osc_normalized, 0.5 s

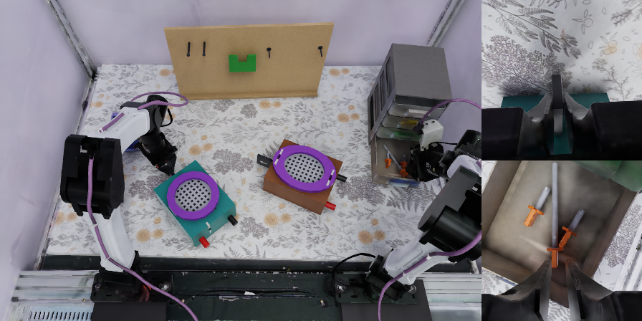R 325 -452 64, 65 22 -72, 34 -94 2, 17. L 328 246 46, 5 4 -100, 67 -74 1, 10. Camera -173 12 972, 50 2 -87, 1 -100 -2

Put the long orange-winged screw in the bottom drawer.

[-0.001, 0.004, 0.005, 0.010, -0.008, 0.007, 0.64, 0.000, 0.000, 0.000, 0.000, 0.000, 0.000, 1.00]
